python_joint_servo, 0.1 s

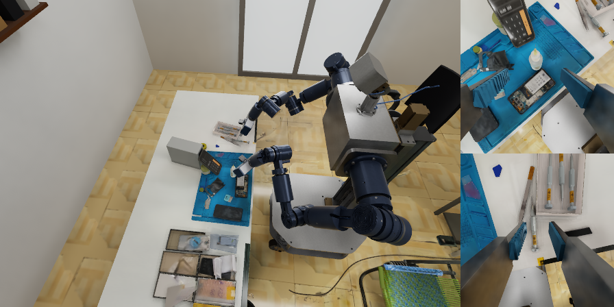R joints 137 -86 35 89 22 -104 -113, 471 -279 78, 34 -8 -94, -21 -98 1, 31. L joints -116 -109 153 -93 -1 95 -28, 454 21 137, 39 -31 -87, -64 -77 -1, 70. Camera 420 710 1197, 7 -59 -80, -99 -12 -1
right.servo_j([2.383, -1.494, 0.609, 1.551, 0.385, -1.823, -1.967])
right.gripper.move(0.031)
left.servo_j([-2.028, -1.908, 2.668, -1.627, -0.024, 1.660, -0.480])
left.gripper.move(0.070)

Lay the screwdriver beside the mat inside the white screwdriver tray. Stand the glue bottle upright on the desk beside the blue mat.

right.gripper.move(0.029)
left.gripper.move(0.068)
